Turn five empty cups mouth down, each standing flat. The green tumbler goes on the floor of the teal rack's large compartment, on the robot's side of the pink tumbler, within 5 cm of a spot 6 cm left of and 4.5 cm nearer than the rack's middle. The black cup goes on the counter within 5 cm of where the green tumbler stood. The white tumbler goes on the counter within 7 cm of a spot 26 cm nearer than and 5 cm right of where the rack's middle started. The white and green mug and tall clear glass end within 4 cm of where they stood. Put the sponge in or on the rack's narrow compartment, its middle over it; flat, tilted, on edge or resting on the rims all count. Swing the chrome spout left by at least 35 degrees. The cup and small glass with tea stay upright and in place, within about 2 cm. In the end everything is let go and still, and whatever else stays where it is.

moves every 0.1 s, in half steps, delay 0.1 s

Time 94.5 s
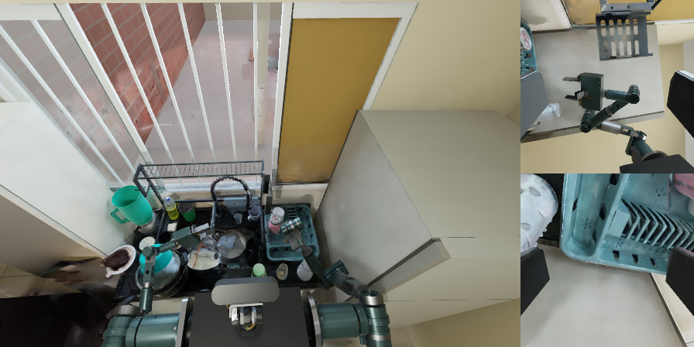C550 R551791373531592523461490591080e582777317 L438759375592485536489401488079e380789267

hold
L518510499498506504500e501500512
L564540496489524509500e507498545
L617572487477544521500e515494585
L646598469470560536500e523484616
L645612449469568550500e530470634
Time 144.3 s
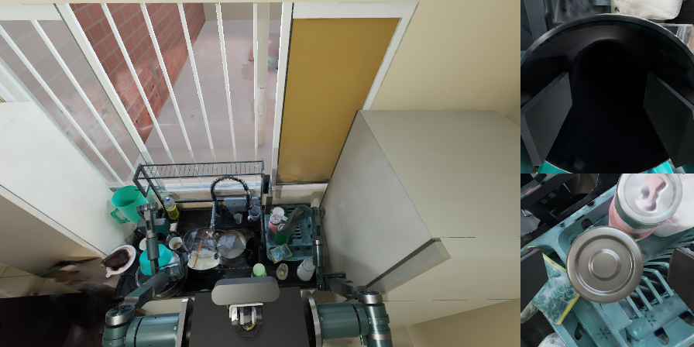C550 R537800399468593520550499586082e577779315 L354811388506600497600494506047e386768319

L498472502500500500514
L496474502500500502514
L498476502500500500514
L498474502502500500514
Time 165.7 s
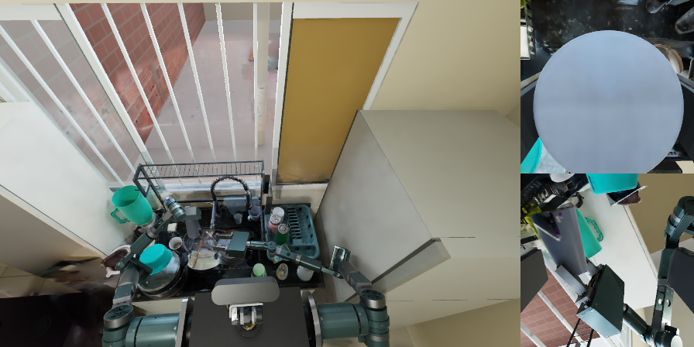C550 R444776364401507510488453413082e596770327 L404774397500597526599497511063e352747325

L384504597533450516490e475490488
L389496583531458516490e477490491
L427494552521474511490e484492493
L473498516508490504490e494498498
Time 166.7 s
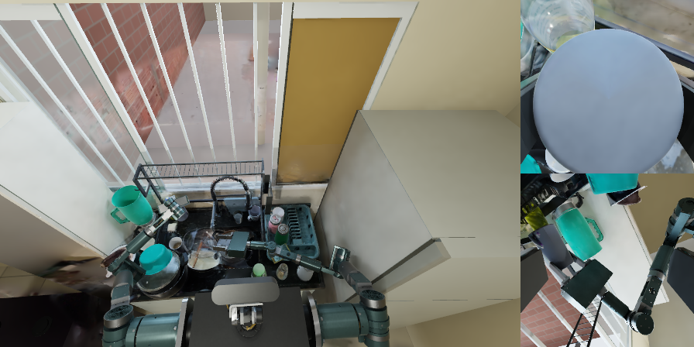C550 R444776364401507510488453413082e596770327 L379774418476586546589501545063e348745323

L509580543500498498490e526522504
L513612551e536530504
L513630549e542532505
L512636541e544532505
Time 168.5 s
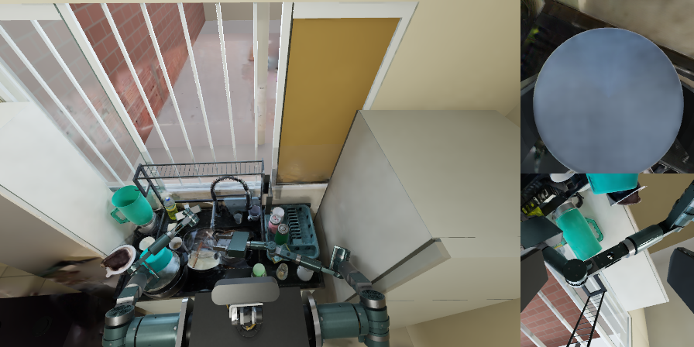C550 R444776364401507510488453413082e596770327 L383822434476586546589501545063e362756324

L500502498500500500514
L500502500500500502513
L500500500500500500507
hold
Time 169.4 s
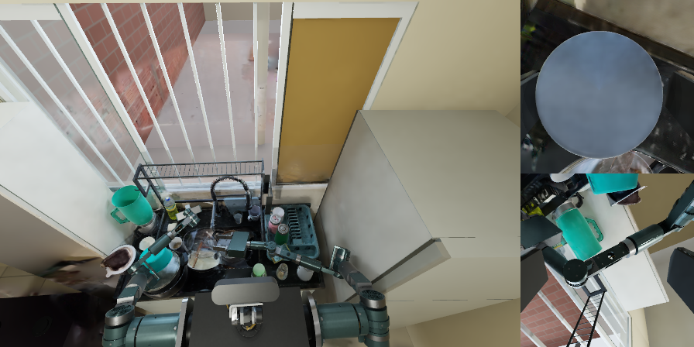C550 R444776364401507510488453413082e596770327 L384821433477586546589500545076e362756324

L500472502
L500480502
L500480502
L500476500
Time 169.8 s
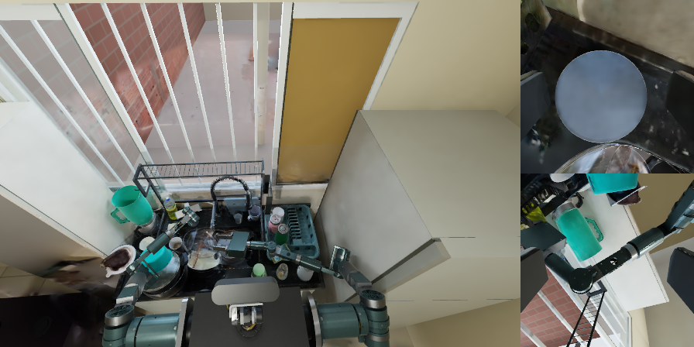C550 R444776364401507510488453413082e596770327 L384816434477586546589500545076e361755324

L500472500
L500472500
L500482502
L500492502
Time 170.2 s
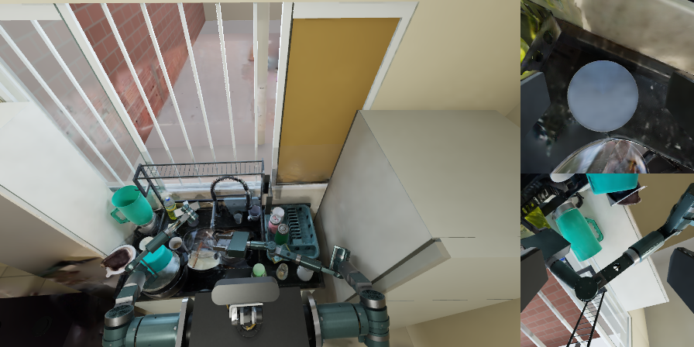C550 R444776364401507510488453413082e596770327 L384811433477586546589500545076e360754325

hold
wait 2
L512490495498502500500e502498504
L541464480492508496500e504492508
L577432461487516491500e505484514
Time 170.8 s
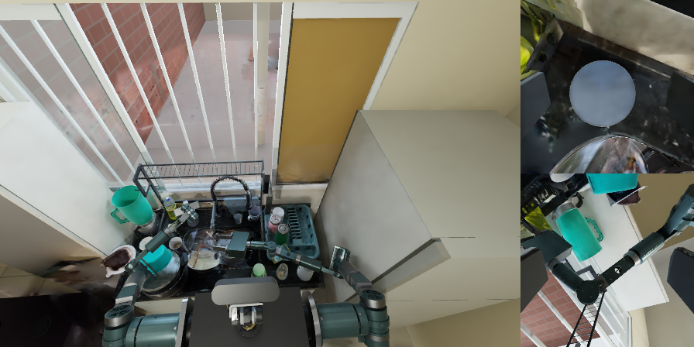C550 R444776364401507510488453413082e596770327 L386809432478587544590501544076e360753326

L600406440481526489500e505476520
L607390420479536491500e507472522
L598386410480540493500e507472522
L578398408482540497500e505474518
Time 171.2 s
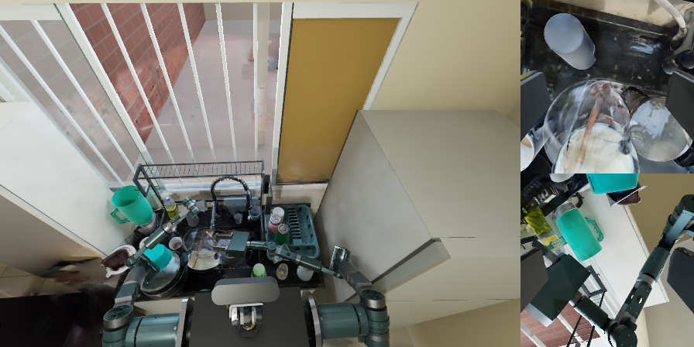C550 R444776364401507510488453413082e596770327 L407789416492594532597500523076e361748329

L553420421488536499500e503478514
L531452452494522500500e502488508
L511480485498508500500e502494504
L502496498
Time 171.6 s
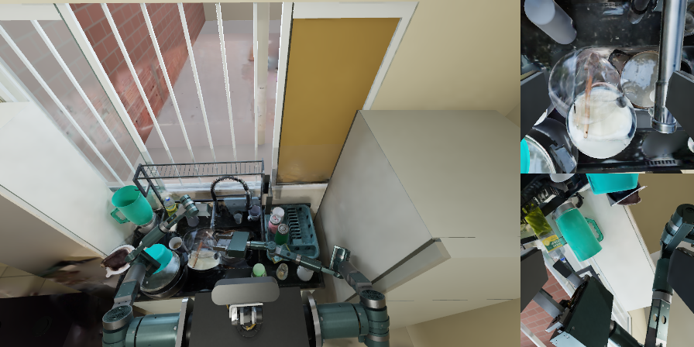C550 R444776364401507510488453413082e596770327 L417775402499597525600501502076e362744332

hold
hold
hold
L510504505500500500473
L520510507500500500473
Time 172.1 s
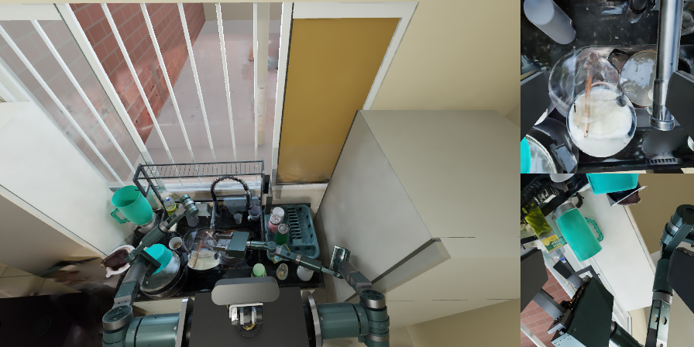C550 R444776364401507510488453413082e596770327 L417774402499597525600500501067e362744332

L524512507500502500492
L524514507
L523512509
L523512509
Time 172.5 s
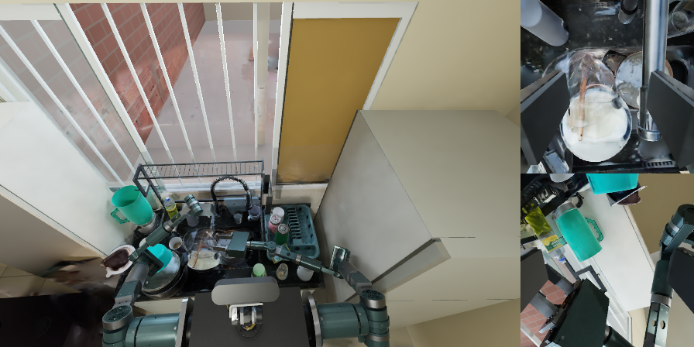C550 R444776364401507510488453413082e596770327 L422777404500597525600500500050e366745334

L524512507
L516508505
L514510505
L518516507
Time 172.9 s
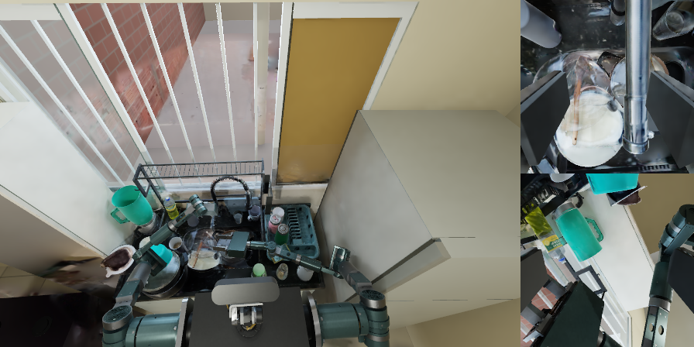C550 R444776364401507510488453413082e596770327 L426779406500597525600501500050e369745335

L520520507
L520520505
L520518505
L510522503
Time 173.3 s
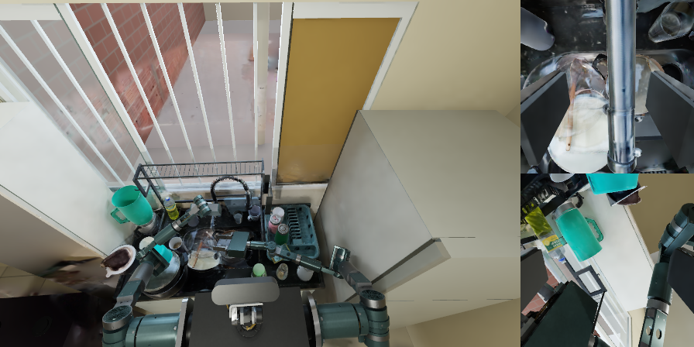C550 R444776364401507510488453413082e596770327 L430783408500597525600501500050e372746335

L502526500
L500528498e509524489
L500528498e509526487
L502526498
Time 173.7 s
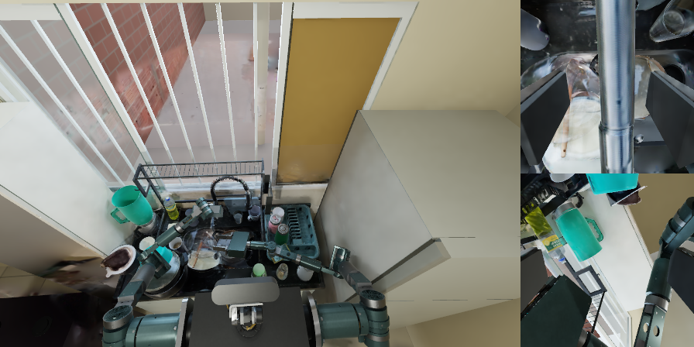C550 R444776364401507510488453413082e596770327 L431788408499597525600501500050e373749334

L488516501500508500500
L476508503500514500500
L470504502500514500500
L472504502500514500500
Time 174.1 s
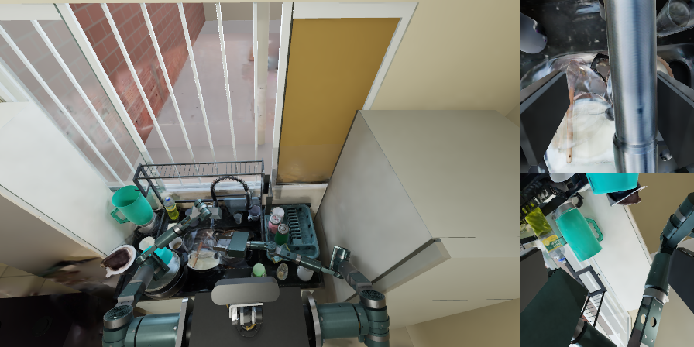C550 R444776364401507510488453413082e596770327 L429791408502597525600500493050e371750332

L478504501500510502500
L478502505500514502500
L476500507500522500500
L476500507500518500500
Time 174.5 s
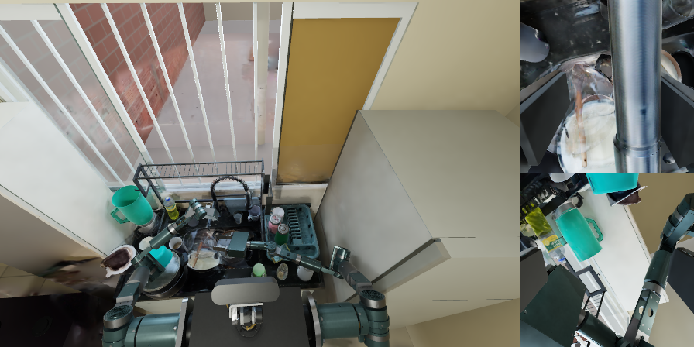C550 R444776364401507510488453413082e596770327 L424792408505597525598500480050e366749331

L475500509500518500500
L473500510500524500500
L475500509500520500500
L477500511500518500500
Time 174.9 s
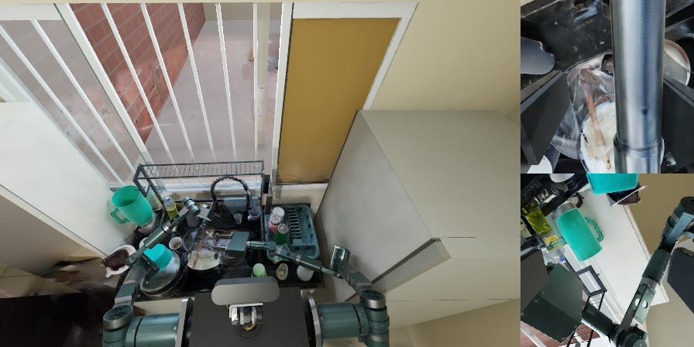C550 R444776364401507510488453413082e596770327 L419792410509597523593499464050e361747330

L477500515500522500500
L479500513502518500500
L479498515502518502500
L479500517500524502500
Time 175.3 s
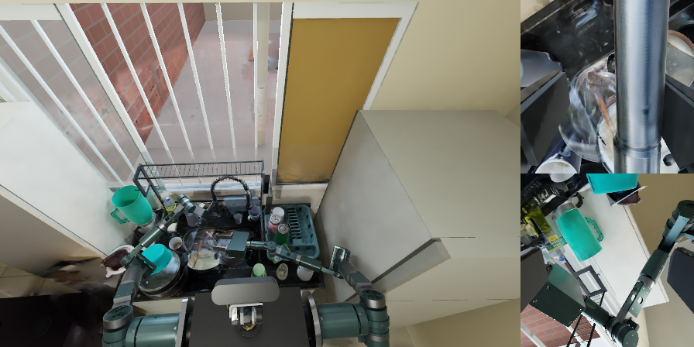C550 R444776364401507510488453413082e596770327 L415792412513597522587500450050e358745329

L483498515500520500500
L483498517500518500500
L481500519500522500500
L483498517500518500500
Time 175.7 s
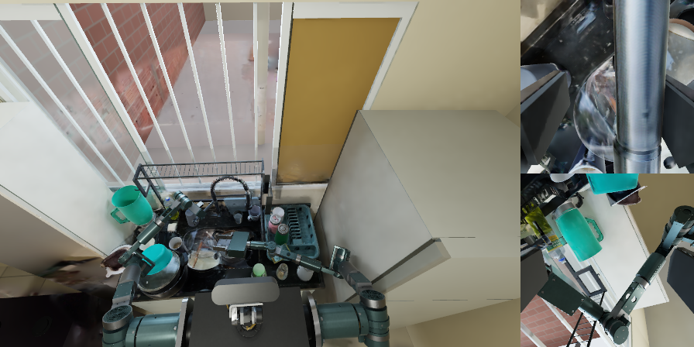C550 R444776364401507510488453413082e596770327 L411792416516597519577500436050e356742330

L494490506500508500500
L504482496
L504476496
L502474500
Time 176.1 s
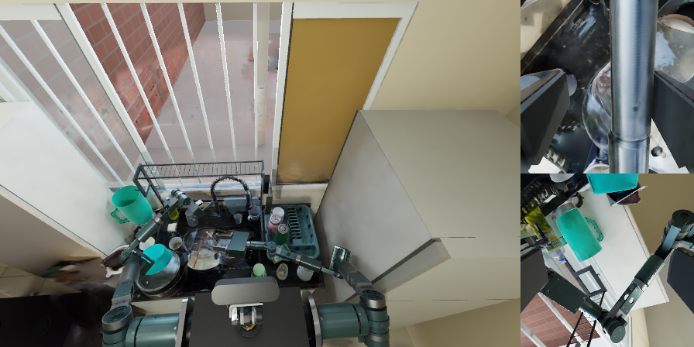C550 R444776364401507510488453413082e596770327 L410790417517597518573500431050e356740331

L500472502
L500472500
L500472500
L500472502
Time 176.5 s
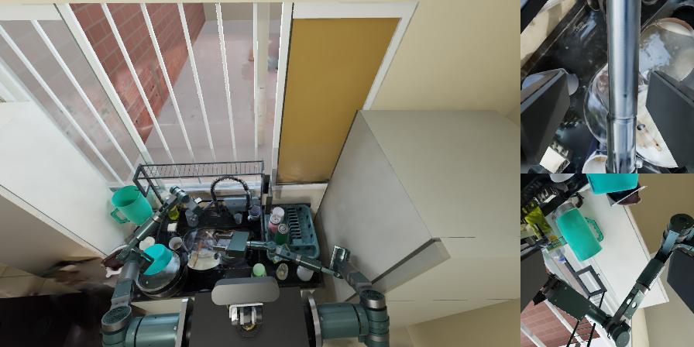C550 R444776364401507510488453413082e596770327 L410784417517597518573500431050e356737332

L500472502
L500474500
L500484500
L500496502
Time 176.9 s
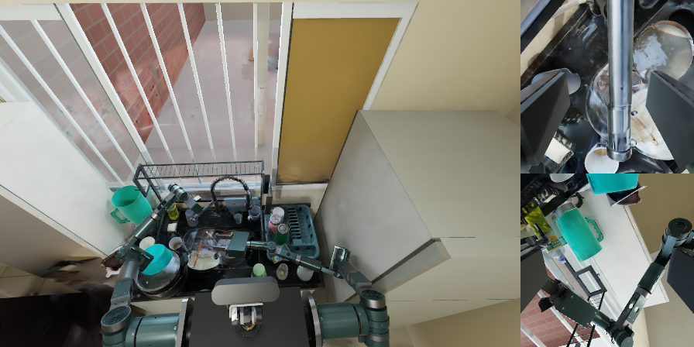C550 R444776364401507510488453413082e596770327 L410779417517597518573500432050e356735333

hold
hold
hold
hold
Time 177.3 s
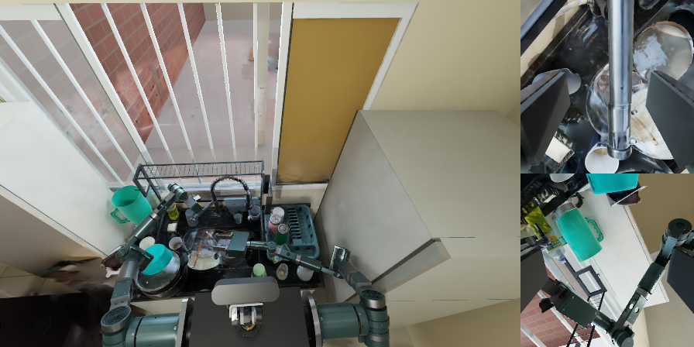C550 R444776364401507510488453413082e596770327 L410779417517597518573500432050e356735334

hold
hold
hold
hold
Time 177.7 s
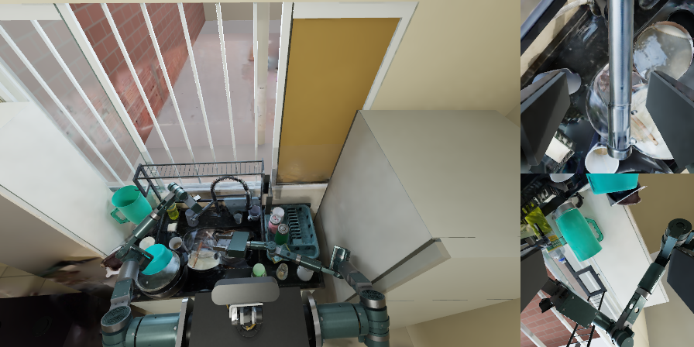C550 R444776364401507510488453413082e596770327 L410779417517597518573500432050e356735334

hold
hold
hold
hold
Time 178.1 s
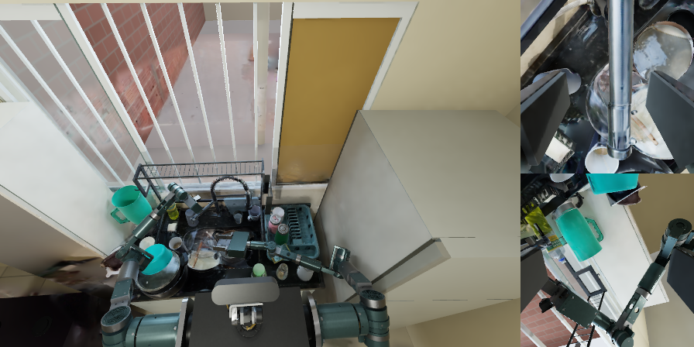C550 R444776364401507510488453413082e596770327 L410779417517597518573500432050e356735334

done
